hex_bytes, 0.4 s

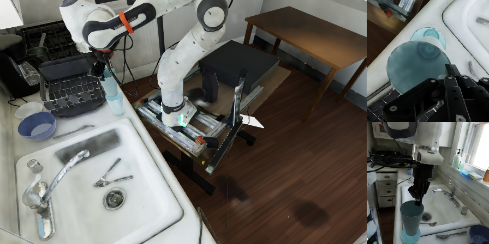R -379 594 816, 2 99 11, -22 11 -97, 3. Camera 864, 0 74 67, 100 0 0

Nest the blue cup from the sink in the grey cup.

808852AAB8018057FBFFF
